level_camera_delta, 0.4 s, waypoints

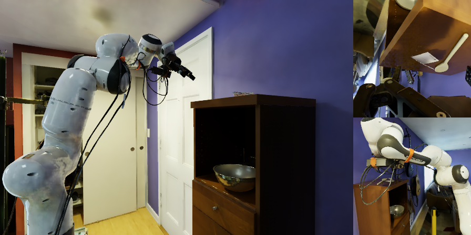R 68 -190 870, 61 68 -41, 56 0 83, 87. Camera 533, 0 1 100, 100 0 0

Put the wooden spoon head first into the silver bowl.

R522512504499500499494
